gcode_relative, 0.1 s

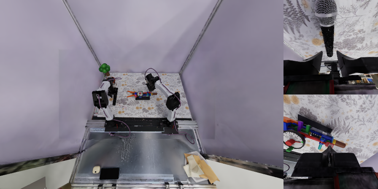R 348 -102 147, 30 12 -95, 42 -91 1, 0. L 316 342 68, 2 -1 -100, 1 -100 1, 53. Camera -175 -4 972, 50 0 -87, 1 -100 0

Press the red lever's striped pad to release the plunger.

T1 G91 G1 X-0.6 Y-0.5 Z-2.4 A-0.2 B0.2 C-0.1 S0.0
T2 G91 G1 X0.0 Y0.0 Z0.0 A0.0 B0.0 C0.0 S53.0
